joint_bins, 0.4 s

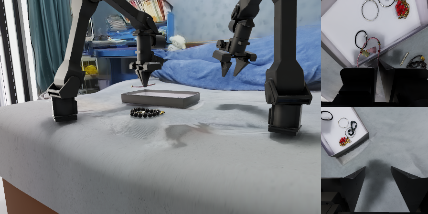R joints -51 98 79 -54 -10 -28, 362 -199 127, 25 23 -94, 67 -74 0, 59. L joints 19 108 84 -66 0 19, 304 141 88, 0 0 -100, -75 -66 -1, 0. Camera -605 -127 172, 96 21 -19, 22 -98 -1

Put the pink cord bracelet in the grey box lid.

128 128 128 128 128 128 176 151 202 198 131 128 174 0
